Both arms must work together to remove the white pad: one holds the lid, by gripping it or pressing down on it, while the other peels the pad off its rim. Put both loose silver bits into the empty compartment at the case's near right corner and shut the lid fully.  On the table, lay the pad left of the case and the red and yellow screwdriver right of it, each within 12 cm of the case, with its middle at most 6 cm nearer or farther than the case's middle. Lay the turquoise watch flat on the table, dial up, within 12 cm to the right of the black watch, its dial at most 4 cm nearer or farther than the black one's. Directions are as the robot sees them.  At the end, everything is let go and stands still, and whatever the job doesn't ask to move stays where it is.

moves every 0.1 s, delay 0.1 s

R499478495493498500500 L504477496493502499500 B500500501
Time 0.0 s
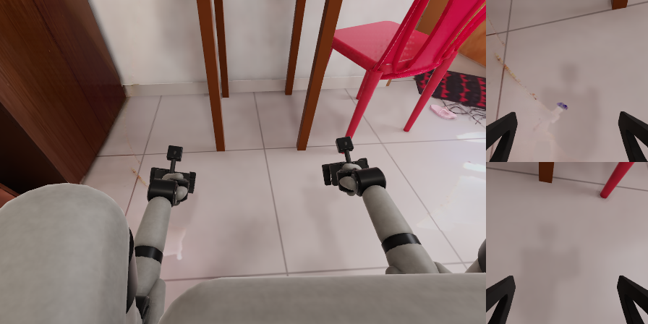C548 R579659386510567573598481503090e573604270 L438661382485566573598521500089e451605266

R496456491487496501500 L508454493487504499500
R495438495486494501500 L509435499488506499500
R495437496486494501500 L508434500487506499500
R495441492485495501500 L508439495485506499500
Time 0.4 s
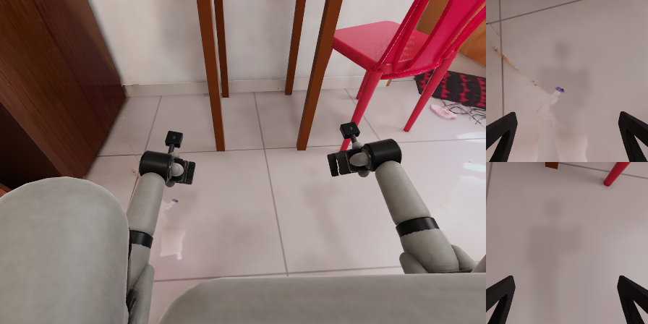C548 R578643382507580560598483511090e578601273 L441646378490580559598519492089e446602269

R495443491485495501500 L509438496486505498500
R494441492485495501495 L508436497487504498495
R496439493485495501495 L509436497486504498495
R504437490483492500500e539405529 L501437494483508499500e464407532
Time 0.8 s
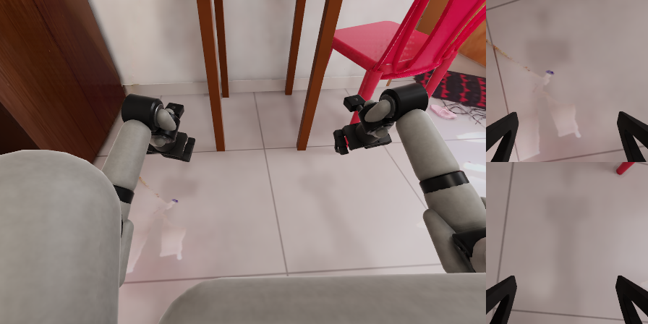C548 R574624378500590543597491520086e586587283 L447625375499591542598510481086e438588281

R509451493488496498500e522426517 L494450496489504501500e480428519
R514462503499504494500 L487461506500496505500
R502470494493499500500 L499469497493501501500
R492483488490498502500 L509481492491502498500
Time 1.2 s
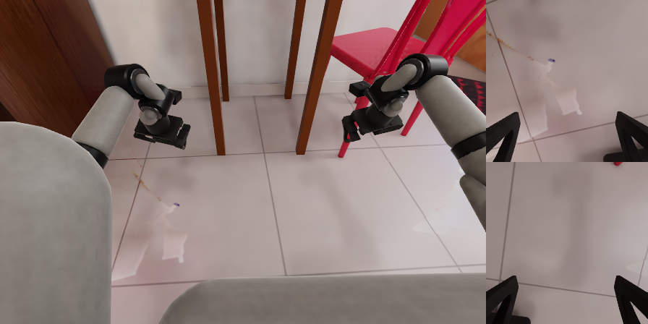C548 R582615374497596527596495528084e601568290 L456618370502597524596504474084e438569287

R503475500498502497500 L495472503500496503500
R501463500501499499500 L497462501502501501500
R491475492498500500500 L508475493499502499500
R497484495 L502481497501498501500
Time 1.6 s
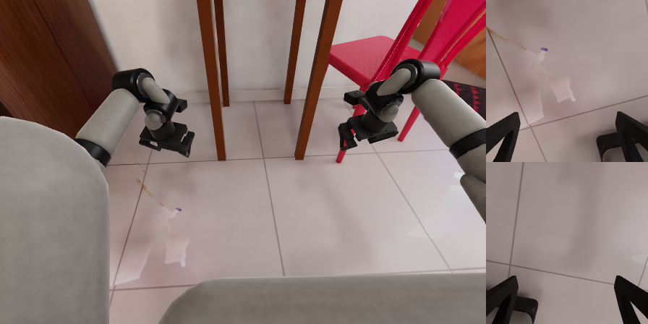C547 R577616373498597525596495527084e595567290 L450618372502597523596505473084e432568289

R499470495499499500500 L501467498501501500500
R492475492498499500500 L507474492499500500500
R497458495500496500500 L501457496501503499500
R499468496500499500500 L500466498501501500500
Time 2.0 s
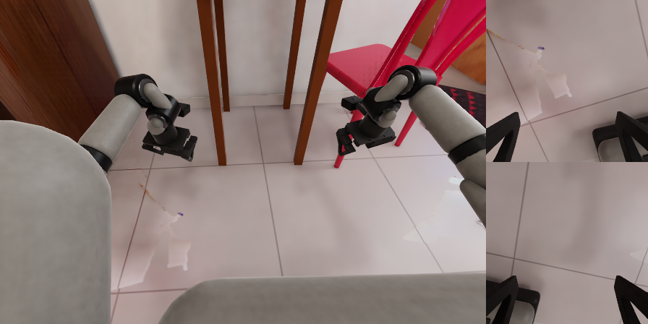C548 R574618370496597524595496530084e596569288 L450619367503597524596503473084e432570285

R499481497500502498500 L501481497500498503500
R498472494499498500500 L503469497501502501500
R492476491498499500500 L505473494500501499500
R498479498 L499479499501498502500
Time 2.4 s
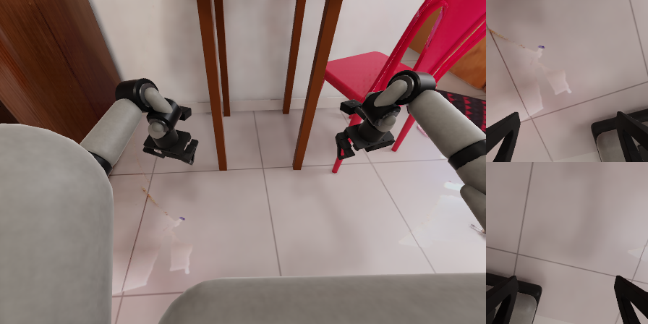C547 R575619369497597524595496531084e597569287 L452620367504597523596503471084e432570285

R498468497500499500495 L500467497501501500495
R492476492498499500495 L507474492499501500495
R497460495500496500500 L501459495501503500500
R498468496500500499500 L500468498501501500500
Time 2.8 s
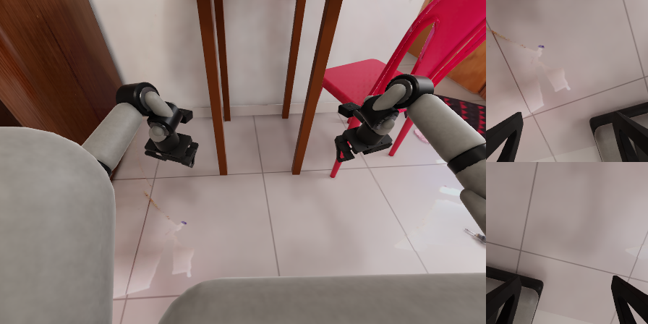C547 R574622370495597524594496534079e599573288 L454623365504597523596503471079e434573283

R499481497 L500480498500498502500
R497471494499498500500 L501470496500501501500
R494475492498499500500 L505474493499500500500
R498459495500497501500 L499459495501503500500
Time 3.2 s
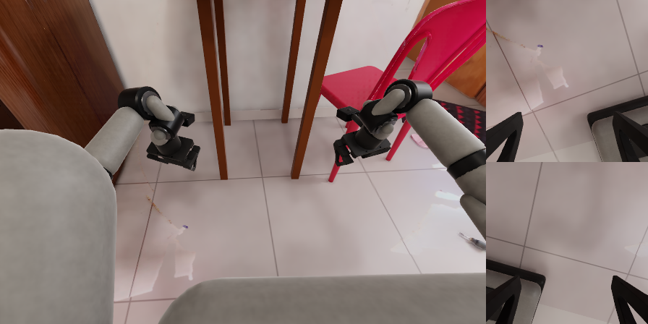C548 R573624365495597523594496535079e598575284 L454626362505597522595502468079e432575281

R497468496500501499500 L501467498501501500500
R499482497 L501481497500498502500
R497472494499498500500 L502470496500501500500
R493475491498499500500 L504474493499500500500
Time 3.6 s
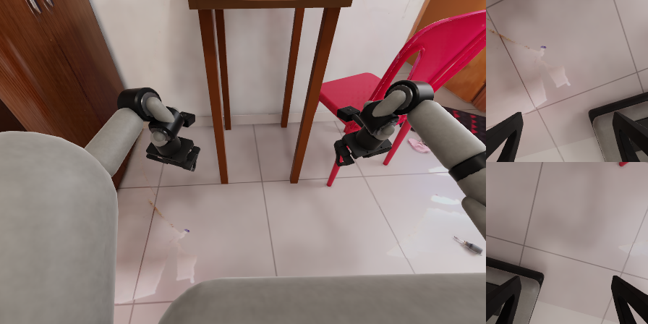C547 R572623364494597522594497535079e599572284 L456624361506598521594501467079e431572282

R498458495500497501500 L500458496501503500500
R497468496499501499500 L502467498501501500500
R499482497 L501480498500498502500
R498471495499498500500 L502469496500502501500
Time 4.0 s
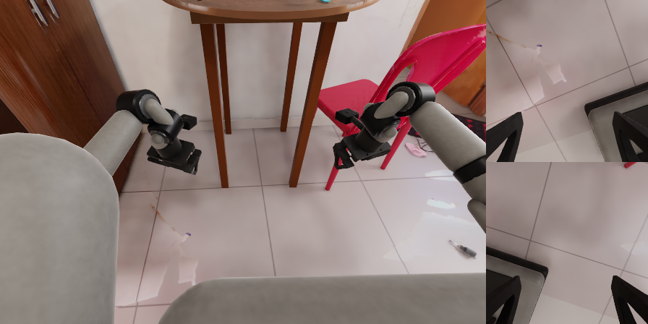C547 R569623360494597523593497536079e596573279 L453624357506597522594502465079e426573277

R494475492498499500500 L503473493499500501500
R497459495500497501500 L499459495501503500500
R496469496500500499500 L501468497501501500500
R499482497 L501480498501498502500
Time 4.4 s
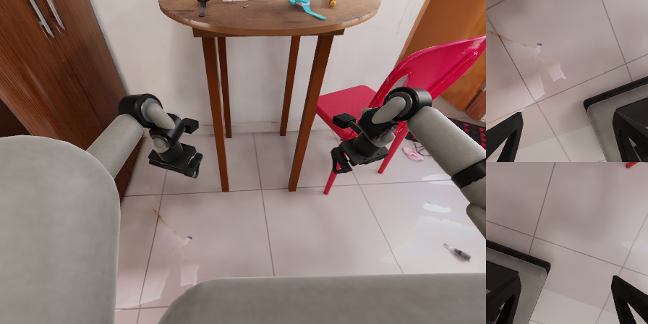C548 R571624360492597522592499539079e601574281 L458625357507598521593501463079e431575278

R499472494499499500496 L503470496501501500500
R494475492498500501500 L506473493499500500500
R499458495500497500500 L501457496501503500500
R497468496500500499500 L501468498501501500500
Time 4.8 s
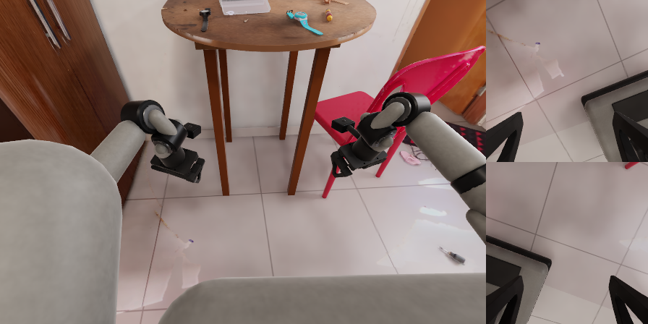C548 R569625358491597521592500540075e600575280 L459627356509598520592500461079e430576278

R499482497 L500479499500498502500
R497472494499498500500 L502469497500501500495
R495475492498499500500 L504474493499500500495
R498459495500497500500 L500460494501503500500
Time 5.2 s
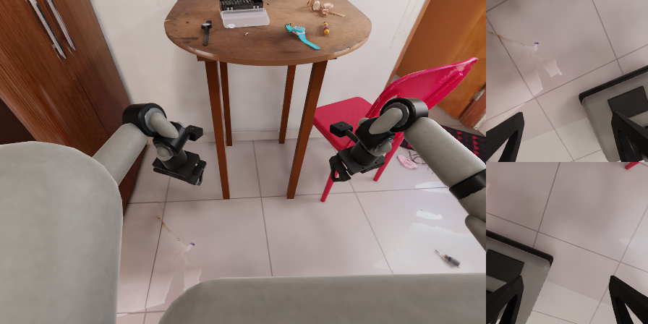C547 R570628355492598521591499541075e602577277 L462629353509598520592499461075e431577276

R496469496499500499500 L502468496500499502500
R498461493500497500500 L501459494501503500500
R497470494499500498500 L501469497500501501500
R499482497 L501481497500498503500
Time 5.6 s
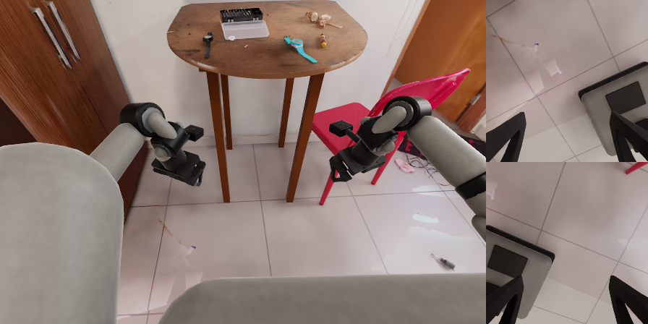C547 R567627357489597521589500545075e603577280 L461628353510597520591499460074e430577275

R498473495499499500500 L502470496500501500500
R493476491498500500500 L504473493498499500500
R496460493500496501500 L500458495501503500500
R497470494498500499500 L502468497501501501500
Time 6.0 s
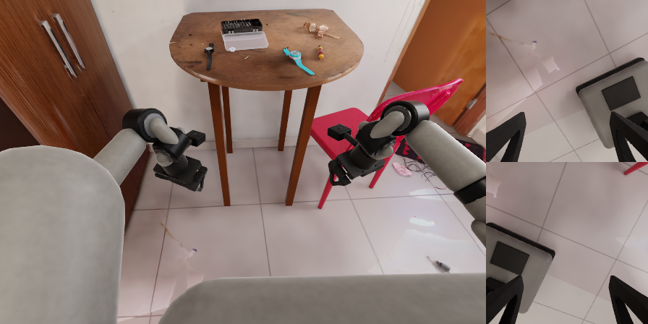C547 R567627351490597520589500545075e602576275 L463628349511598518590498457074e429577273

R498482497 L501480498500498503500
R497472495499499500500 L501470497500501500500
R493475492498499500500 L503473493499499501500
R497472495499492498495 L503471495500507502500
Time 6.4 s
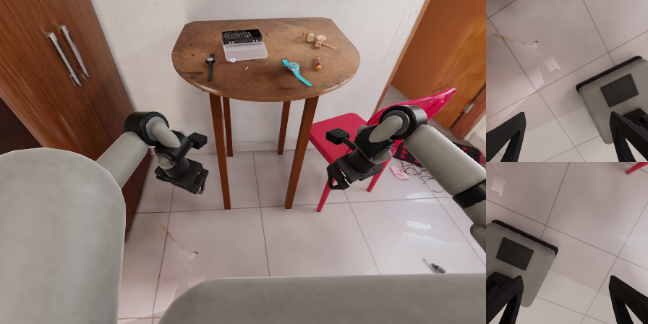C547 R563628349489598519589501545075e601575274 L460629347510598518589499455074e424576273

R497472494499485498495 L505470495499514502500
R498467495500481499500 L503466495500519501495
R505465500501481497500 L495462502503518502495
R504462500501481498500e515427505 L498459502502519502500e484427507
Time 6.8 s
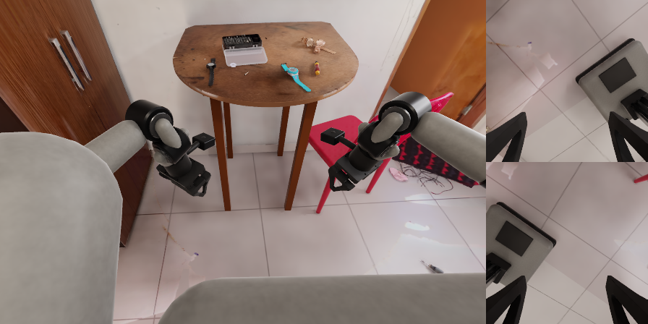C547 R563625349487598514578502563069e608562279 L465626346513598512579497439070e421564277

R503458500501481499500e510430500 L504457501502520501500e491431505
R505453503502481498500 L504452505503519501500
R504453503502481499500 L505452505504519502500
R500457498501480499496 L509455500502520501500
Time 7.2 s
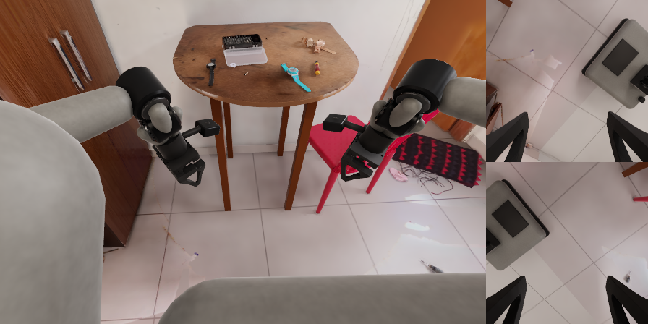C547 R563611347484598509557501582069e612538279 L467611345515598509559498419068e417539278

R502459497501480499500 L510456499501520500500
R501459498501480499500 L508455501502520500495
R503459498501481499500 L509457499502520501495
R501460496500481499500 L509458497502520501500
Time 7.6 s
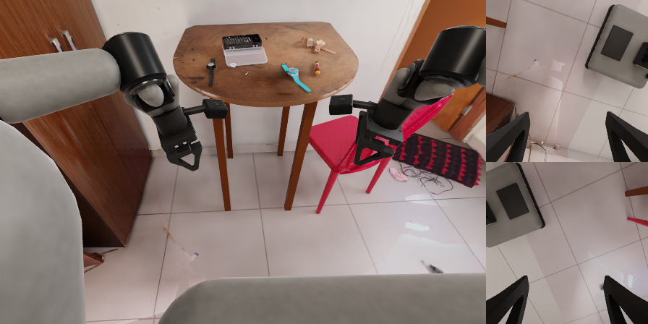C547 R563595346483598505531500595065e613523273 L470596345517598504534498406065e418524276

R501460495500481499500 L509458497502521500500
R501476497500489499500 L505474499501512500500
R502491499 L501490500501503501500
L501499498
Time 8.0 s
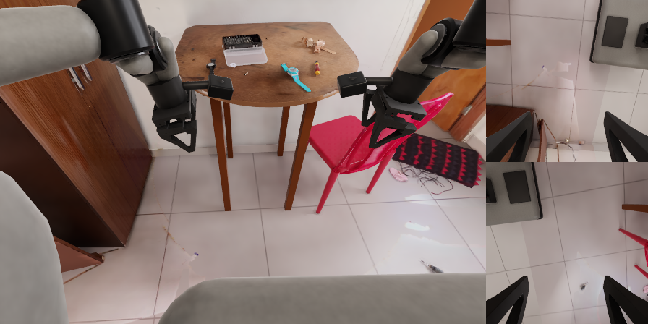C547 R564583345483599503511499599065e613516269 L472583344517598503514500401063e418516272

hold
L502499499
L502499499
hold
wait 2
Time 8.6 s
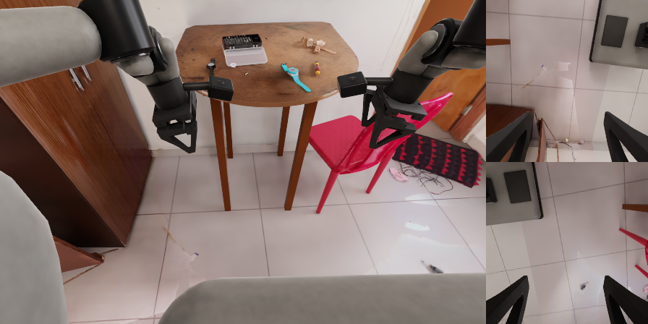C547 R564583345483599502511500599065e613515269 L473583344517599502514500401063e418516272

hold
B505500501
B510499501
B515498502
B518498502
B519497502
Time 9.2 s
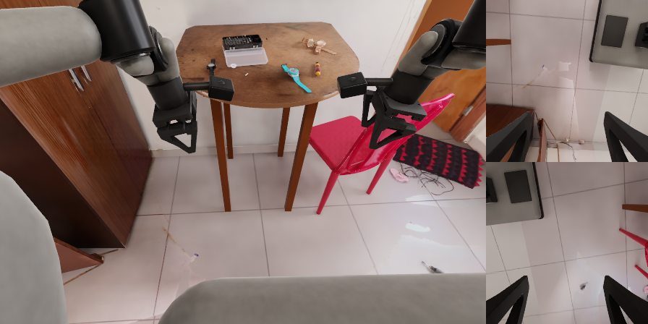C548 R564586344483599502510500599065e614518268 L473586342517599503515500401063e419519270

B519497503
B519497503
B519497503
B519497502
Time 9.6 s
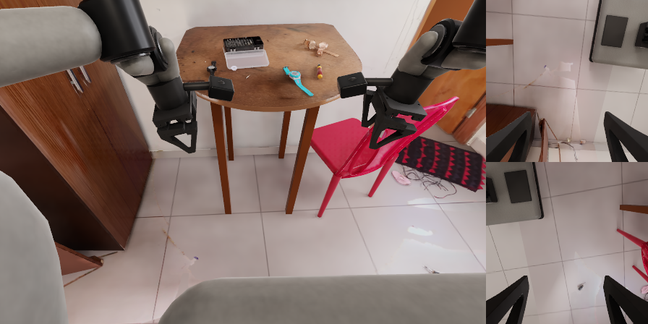C547 R564583344483599502511500599065e614515268 L473583343517599503514500401063e418516271

B519497502
B519497502
B519497502
B519497502
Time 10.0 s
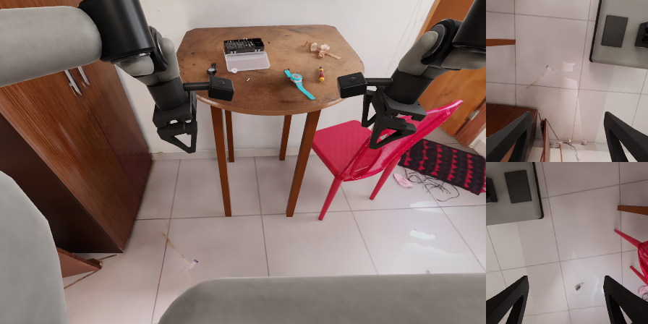C546 R565582350483599502511500599065e614515274 L474582348517599502514500401063e419515276

B519497503
B519497503
B520497503
B520497502
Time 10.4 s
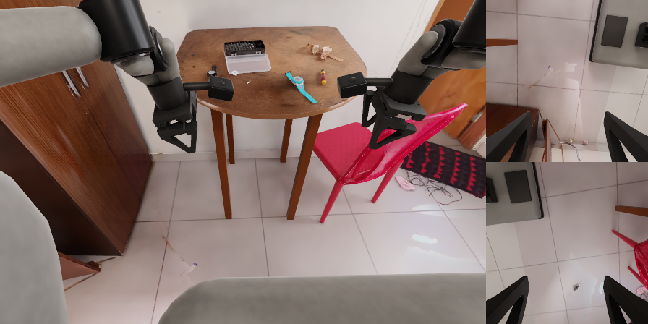C547 R562582345483599502511500599065e611514269 L471582344517599503514500401063e416515271

B520497502
B519497502
B519497502
B519497503
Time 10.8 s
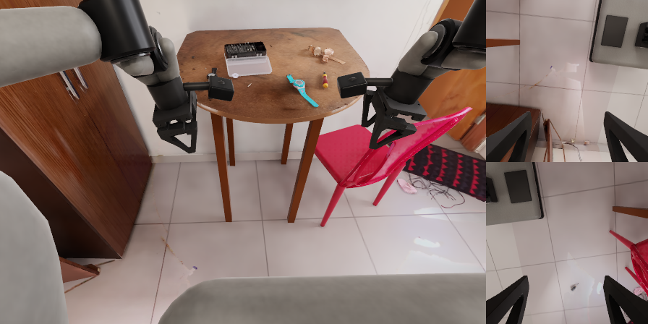C548 R565585343483599502511500599065e615517267 L474585341517599503515500401063e420518269

B519497503
B519497503
B519497502
B519497502
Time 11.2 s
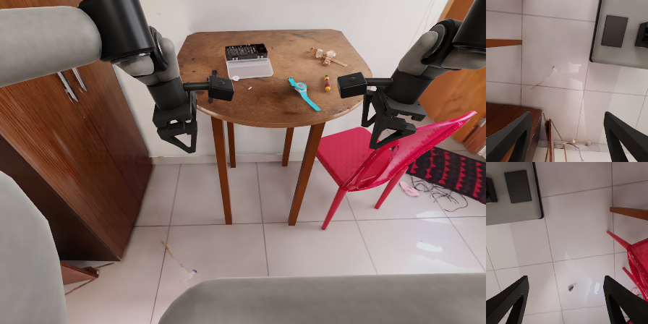C547 R563583346483599502510500600065e614515270 L472583344517599503515500401063e419516271

B519496502
B520496503
B520497503
B520497502
